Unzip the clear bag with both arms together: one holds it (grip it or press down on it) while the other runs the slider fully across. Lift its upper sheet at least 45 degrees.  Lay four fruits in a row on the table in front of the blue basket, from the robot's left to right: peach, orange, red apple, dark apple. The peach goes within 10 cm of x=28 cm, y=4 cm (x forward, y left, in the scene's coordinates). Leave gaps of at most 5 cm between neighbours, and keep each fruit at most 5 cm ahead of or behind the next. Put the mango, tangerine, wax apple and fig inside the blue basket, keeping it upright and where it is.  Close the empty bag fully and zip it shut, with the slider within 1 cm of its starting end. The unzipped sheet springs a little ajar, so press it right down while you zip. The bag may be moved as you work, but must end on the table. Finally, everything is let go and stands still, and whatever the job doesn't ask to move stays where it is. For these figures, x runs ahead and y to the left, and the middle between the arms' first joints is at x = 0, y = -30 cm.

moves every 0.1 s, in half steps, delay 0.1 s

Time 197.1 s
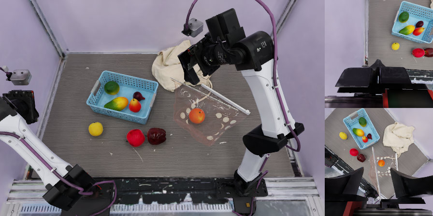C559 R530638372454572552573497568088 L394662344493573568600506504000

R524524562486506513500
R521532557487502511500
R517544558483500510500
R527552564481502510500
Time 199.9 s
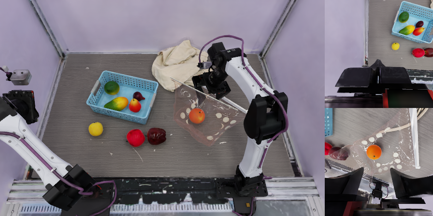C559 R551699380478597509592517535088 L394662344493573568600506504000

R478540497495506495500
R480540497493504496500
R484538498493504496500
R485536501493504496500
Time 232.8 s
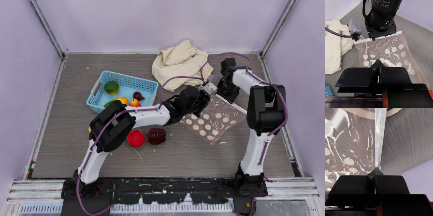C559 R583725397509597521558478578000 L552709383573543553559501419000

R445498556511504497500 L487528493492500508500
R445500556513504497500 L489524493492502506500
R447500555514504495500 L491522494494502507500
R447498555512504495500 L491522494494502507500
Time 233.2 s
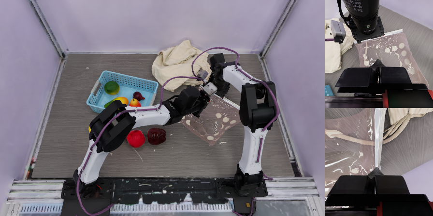C559 R574725403508596525558475578000 L551710383572544553559502419000

R445498556511504497500 L491522494494502507500
R444498558509504498500 L491522494494502507500
R447498557509504498500 L491522494495502505500
R467498541507504498500 L491522494495502505500
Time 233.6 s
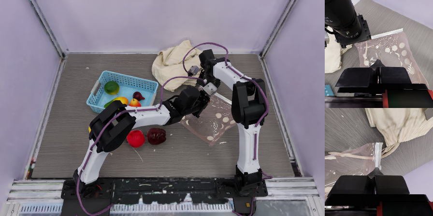C559 R563725412507595529557472577000 L551710382572544553559502419000

R472498536507504498500 L491520494495500505500
R477498534505504497500 L491522494495500505500
R472498536505504497500 L491520494495502505500
R480498532507504498500 L491520494495502505500
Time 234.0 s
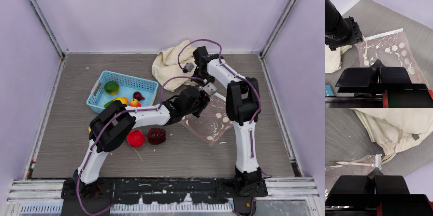C559 R558725416507595530558472577000 L551710382572544553559502419000

R485498529507504498500 L491520494495502505500
R490498524505504497500 L491520494495500505500
R487498528505502495500 L491520494495502505500
R485496527507502496500 L491522494495502505500
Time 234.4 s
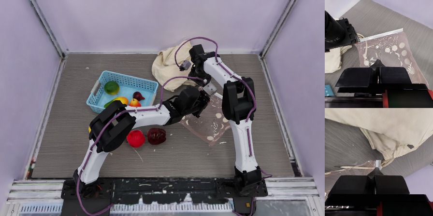C559 R555725418506595530558472577000 L551710382572544553559502419000

R487496526507502496500 L493520494495500505500
R490496524507502496500 L491520494495500505500
R489496526507502496500 L491520494495500505500
R492496523507502496500 L491520494495502505500
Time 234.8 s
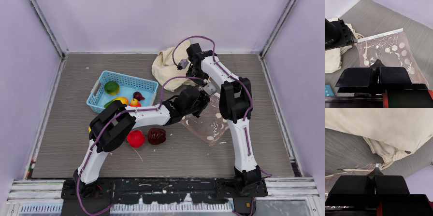C559 R552725420506595530558472577000 L551710382572544553559502419000

R497496520505502495500 L491520494495502505500
R502496517505504495500 L491520494495502505500
R504496516505504495500 L491520494495500505500
R504496516507502496500 L491522494495500505500
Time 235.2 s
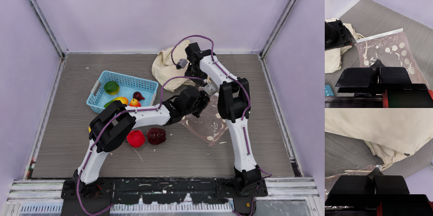C559 R551725421506595529558473577000 L551710382572544553559502419000

R504496516507502496500 L491520494495502505500
R502496515507502496500 L493520494495502505500
R502496515507502496500 L491520494495502505500
R504496516507502498500 L493520494495500505500
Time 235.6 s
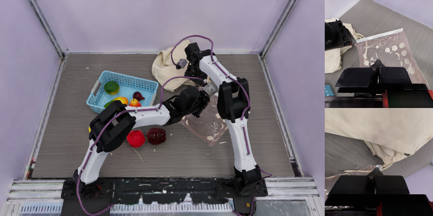C559 R551725421507595530558472576000 L551710382572544553559502419000

R502496515506500500500 L493520494495500505500
R502496515506500501500 L491520494495500505500
R502496515506500501500 L491520494495502505500
R502496515506500501500 L491520494495502505500
R502496515506500501500 L491520494493502504500
R502480509506500501500 L491520494493500504500
R503466503506500501500 L493520494495502505500
R503452497506500501500 L491522494495502505500
R504436491506500501500 L491520494493502504500
R507410479506500501540 L493518494493500504500
R510384467506500501540 L495514495495502505500
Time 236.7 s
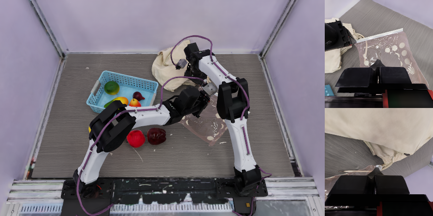C559 R551725420507595529558472576007 L551710382572544553559502419000

R512378470508500500540 L495514497495502505500
R511364455503500503523 L498506501495500505500
R511352455507500504518 L501496502495500505500
R506360467511500505509 L501496502495500505500
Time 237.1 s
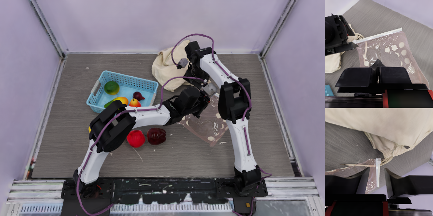C559 R553719417510596527558473577058 L551710382572545553558502419000

R505368472513500505500 L501496504
R505358472515498506500 L506484508
R504352466513498505500 L512472511
R504362468513498505500 L510472511
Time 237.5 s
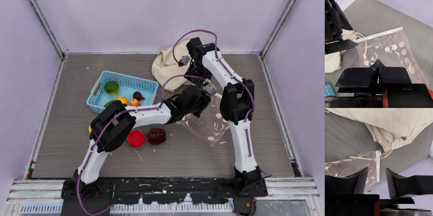C559 R554711414510596526558473577059 L551710382571549552558502419000

R503368472515498506500 L510470511
R502388474513498505500 L517454515
R503404478514498503500 L524438520502500492500
R502412484514498503500 L526432521502500492500
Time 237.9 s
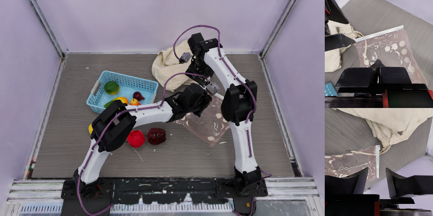C559 R554705412510596526558473577059 L552711383569553550558502419000

R501416486513498505500 L528424521505500489500
R501416486515498506500 L528416521508500485500
R501416488515498506500 L531410524509500482500
R500418490515500506500 L533404525511500480500
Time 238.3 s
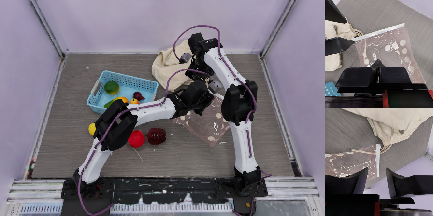C559 R554703411510596527558473577059 L552711383566558548558502419000

R500430492514500503500 L534400527512500478500
R499452496510500502500 L536394528514500477500
R500478498 L538388530515500473500
L538386530517500471500
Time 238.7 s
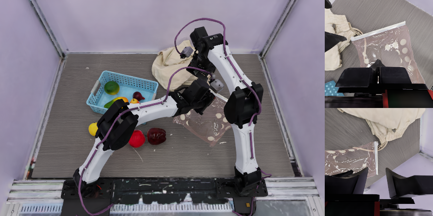C559 R554693410507594533558469575059 L552711383564561547558502418000

R501508502 L538386530518500469500
R501510502 L538386530518500469500
R501508502 L538386530518500469500
R500508502 L538386530518500467500
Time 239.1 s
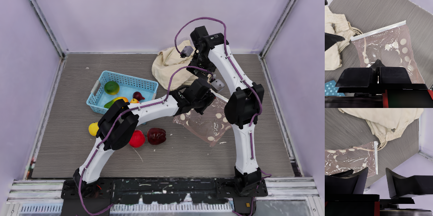C559 R554693410507594533558469575059 L553711383563562546558502418000

R500508502 L538386530520500468500
R500508502 L536390530520498468500
R500508502 L532396531520498470500
R500508502 L526410527517498473500
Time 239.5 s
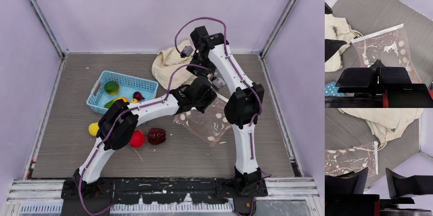C559 R554693410507594533558470575059 L555707384566558547557501418000

R500508502 L517426521514498479500
R501508502 L511438515513498483500
R501508502 L505450514510498486500
R500508502 L502464509506498491500
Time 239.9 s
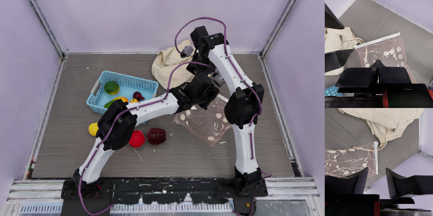C559 R554693410507594533559470575059 L558699386570551550557501418000

R500508502 L499486506
R501508502 L498510500
R500508502 L496520499
R500506502 L496522499
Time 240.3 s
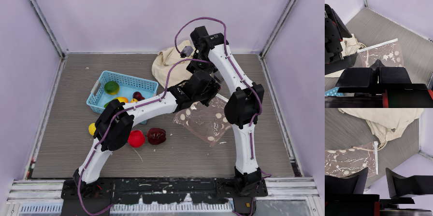C559 R554694410507594532559470575059 L558695386572547551557501418000

R500506502 L496522501
L496520499
L496520499
L496520499
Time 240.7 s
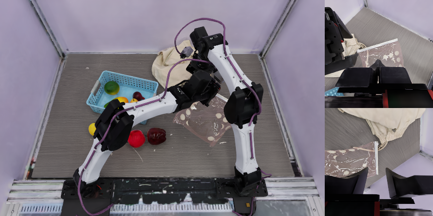C559 R554694410507595532558470575059 L558695386572547551557501418000

L496518499
L498518500
L499516498
L500514500
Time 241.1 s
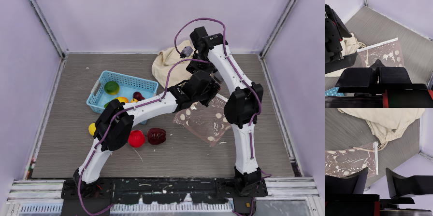C559 R554694410507594532558470575059 L558695386572548551557501418000

L500512500
L500512500
L500510500
L500510500
L500506500
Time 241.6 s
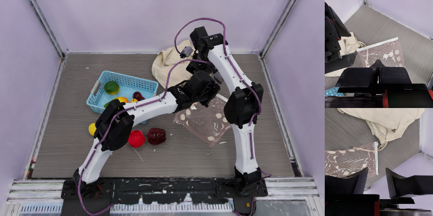C559 R554694410507594532558470575059 L558696386571549550557501418000

hold
hold
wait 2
L483500475
L469500449
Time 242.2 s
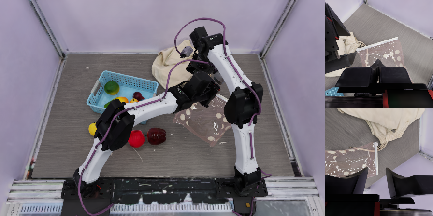C559 R554694410507594532558470575059 L558697386571549550557501418000

L461498441
L459458432506500493500
L469416433513500483500
L473408442514498479500
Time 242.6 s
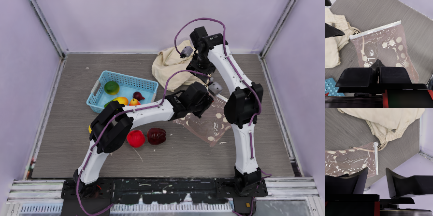C559 R554694410507594532558470575059 L549707375567558547557501418000

L464412446513498481540
L457424448510498484540
L449438448509498488540
L446436445507498487540
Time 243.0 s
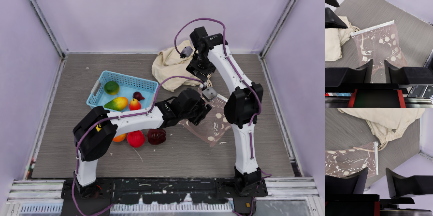C559 R554695410507594532558470575059 L542701366569554548557501418042

L446434443509498488540
L448436446507498487535
L462444462507498489512
L466454469506498491506
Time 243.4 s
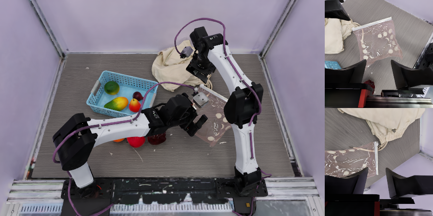C559 R554695410507594532558470575059 L534695358571551549556501417089

L467468473505498495500
L465478469
L468474469
L471472474
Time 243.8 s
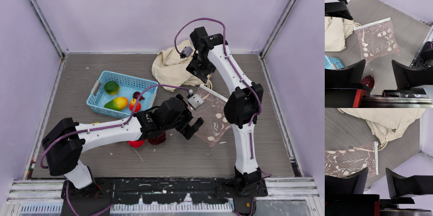C559 R554695410507594532558470575059 L530692354571550549557501418089

L474476479
L474482481
L476486482
L476486480
